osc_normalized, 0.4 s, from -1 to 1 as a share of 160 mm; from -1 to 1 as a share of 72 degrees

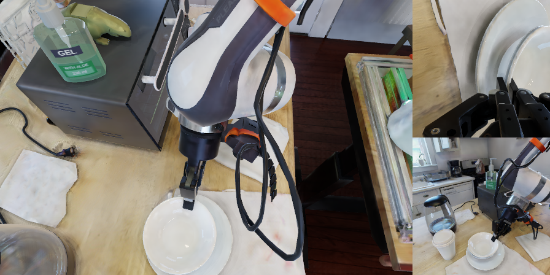R 547 221 42, 12 63 -76, 13 75 65, 7. Camera 509 346 574, 2 -46 -89, -100 -7 1

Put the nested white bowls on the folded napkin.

[-0.001, 0.000, 0.167, 0.000, 0.000, 0.000, 0.99]
